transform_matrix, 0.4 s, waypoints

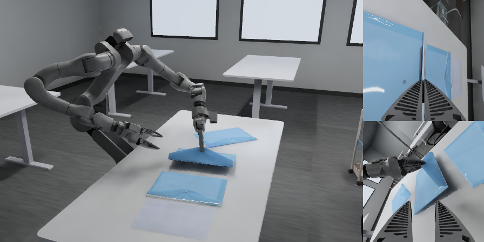R 298 -158 115, 76 49 -44, 2 -68 -73, 60. L 535 -133 98, 27 -65 -71, 9 -72 69, 1. Camera 982 -1666 838, -32 88 -34, 94 34 0
right matrix: 0.655 0.023 0.755 0.298 -0.541 -0.684 0.490 -0.158 0.528 -0.729 -0.435 0.115; gripper: 0.060
left matrix: 0.959 0.090 0.269 0.535 0.249 -0.720 -0.648 -0.133 0.135 0.688 -0.713 0.098; gripper: 0.001

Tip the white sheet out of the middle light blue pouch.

right matrix: 0.596 0.005 0.803 0.314 -0.652 -0.580 0.487 -0.157 0.469 -0.814 -0.342 0.125
left matrix: 0.902 0.252 0.350 0.547 0.430 -0.591 -0.682 -0.108 0.035 0.766 -0.642 0.138; gripper: 0.000
